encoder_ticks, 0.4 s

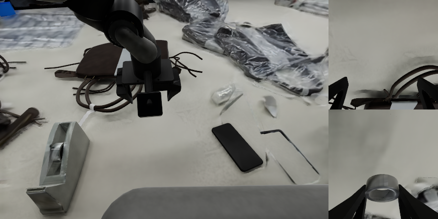R joints -78 77 -85 -73 -34 -35 -42, 420 -530 73, 18 -23 -95, 81 59 1, 39. L joints -115 55 -97 -116 -9 -32 -59, 368 87 183, 18 0 -98, -9 100 -1, 89. Torso joints 480. Base. Camera 62 59 452, 70 -2 -71, -2 -100 1
1164,2929,1084,1219,1664,1645,1572,39,735,2678,940,731,1943,1680,1377,89,480,0,0,2048

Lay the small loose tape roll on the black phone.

1055,2999,969,929,1725,1839,1461,34,735,2678,940,731,1943,1680,1377,90,480,0,0,2048
